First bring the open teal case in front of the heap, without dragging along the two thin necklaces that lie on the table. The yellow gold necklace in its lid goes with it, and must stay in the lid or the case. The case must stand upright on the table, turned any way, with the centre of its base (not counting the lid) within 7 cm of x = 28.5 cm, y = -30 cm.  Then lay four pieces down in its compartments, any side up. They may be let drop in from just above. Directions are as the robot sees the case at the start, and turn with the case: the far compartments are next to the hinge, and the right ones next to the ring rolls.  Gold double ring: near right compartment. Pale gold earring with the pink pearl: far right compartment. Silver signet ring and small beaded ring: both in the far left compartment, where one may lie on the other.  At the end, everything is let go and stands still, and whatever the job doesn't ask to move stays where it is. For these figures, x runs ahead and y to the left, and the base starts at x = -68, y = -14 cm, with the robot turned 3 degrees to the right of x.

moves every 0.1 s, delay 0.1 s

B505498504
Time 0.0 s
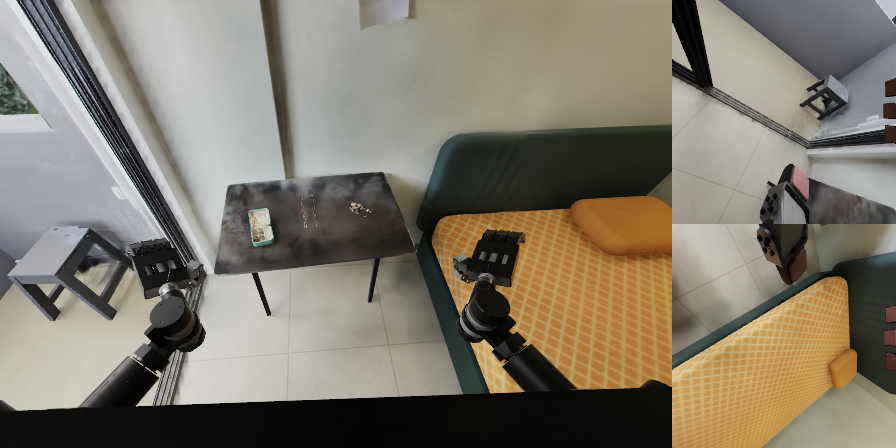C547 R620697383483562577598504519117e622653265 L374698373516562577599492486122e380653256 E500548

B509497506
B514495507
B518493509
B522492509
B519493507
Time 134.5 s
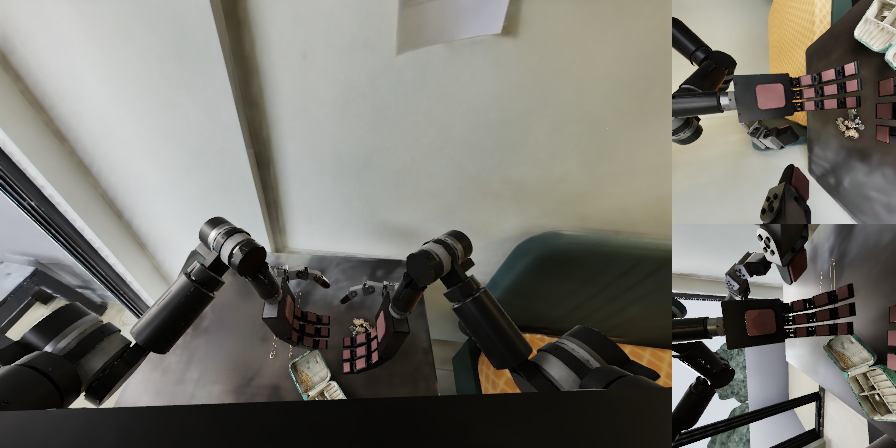C546 R504682339458555572458558431117e592641286 L494677349543540581460428557117e402633291 E500548

R507502507 L506503512501498500500 B505501500
R505502506 L505502510 B505500500
R505502505499499499500 L505502510501499499500 B505500500
R506502505498498499500 L506503511 B505500500
R507502506 L506504511501499500500 B505500500
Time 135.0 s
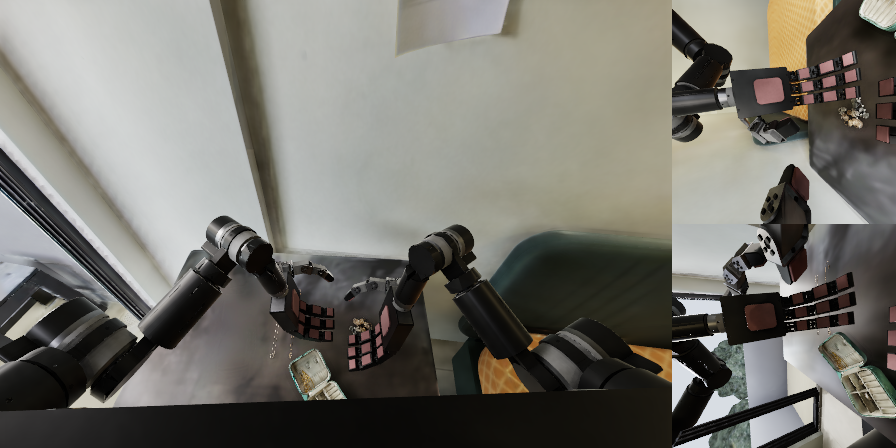C546 R507683342456557569461557428117e594639289 L497679355542538583458428554117e405632292 E500548

R507502506499499499500 L506504512502498500500 B505500500
R506502506499498499500 L506504512 B505501501
R506502507499498499500 L506504511501499499500 B505500500
R506502506 L505503510501498499500 B505500500
R505502505499499500500 L504503509 B505500500
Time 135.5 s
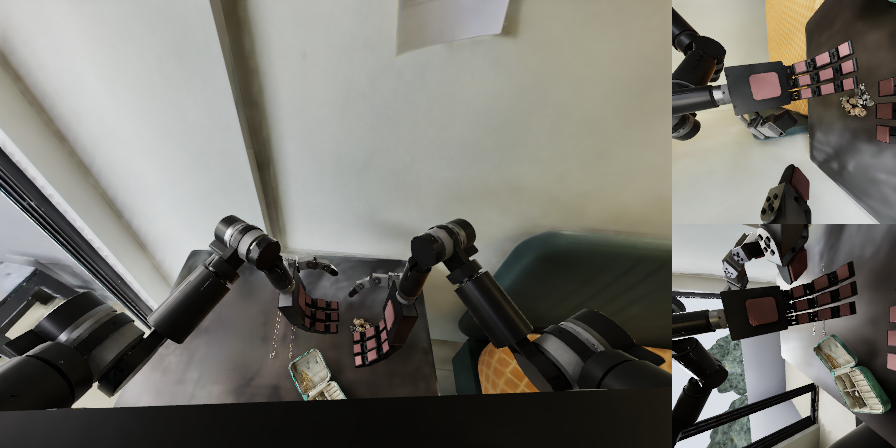C546 R510684346455559567464556426117e595637293 L500681362540535585456427551117e408629293 E500548

R505502504498499500500 L505503509501499500500 B505500500
R505501504 L504503508 B505501500
R504501504499499499500 L503503507501499500500 B505500500
R504501504 L503502507 B505500500
R503501503 L503502506 B505500500
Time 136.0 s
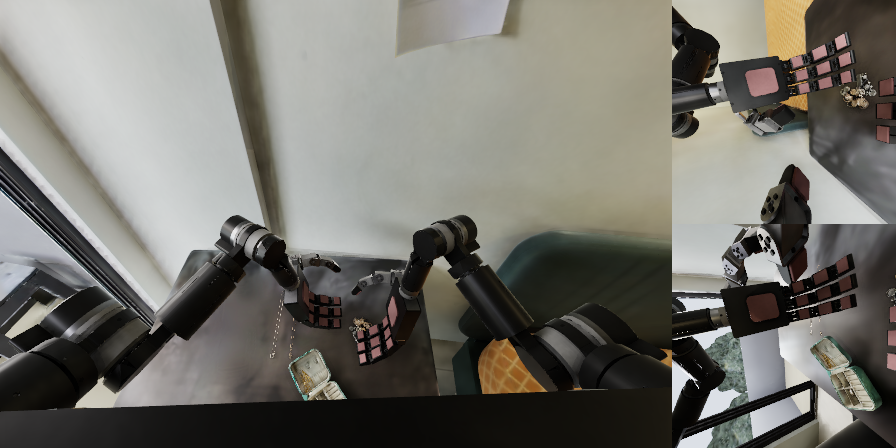C546 R512685348455561565466555424117e595635295 L502683366538534586455426549117e411627294 E500548

R503501502500499499500 L503502506501500500500 B505500500
R503501502 L503502505 B505500500
R503501503 L502502504501499500500 B505500500
R502501502499499500500 L502501504 B505500500
R502501502 L502501504 B505500500
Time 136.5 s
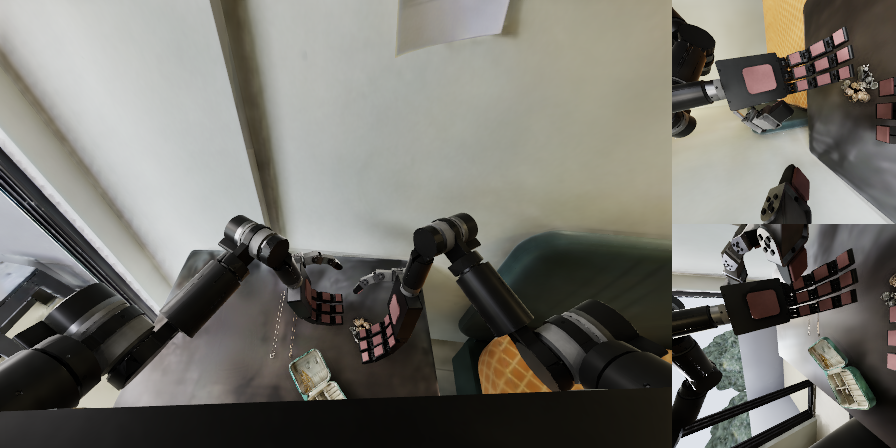C546 R513686349454562564467555423117e596635296 L503684369537533587454425548117e413626295 E500548

R502500502 L501501504 B505500500
L501500502 B505500500
R501500501 L501500502 B505500500
R502501502 L501501503501499499500 B505500500
R502501502 L501501503 B505500500
